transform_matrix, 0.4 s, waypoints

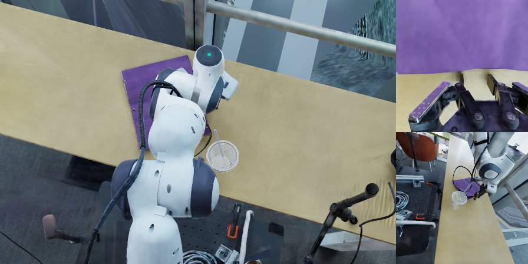R 681 75 11, 1 0 -100, 85 52 1, 48. Camera 177 -35 1422, 26 7 -96, 28 -96 0
matrix: -0.523 0.852 0.012 0.681 0.852 0.523 -0.005 0.075 -0.010 0.008 -1.000 0.011; gripper: 0.048

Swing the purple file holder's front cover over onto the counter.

matrix: -0.519 0.854 -0.007 0.661 0.855 0.519 -0.001 0.086 0.003 -0.007 -1.000 0.017; gripper: 0.049
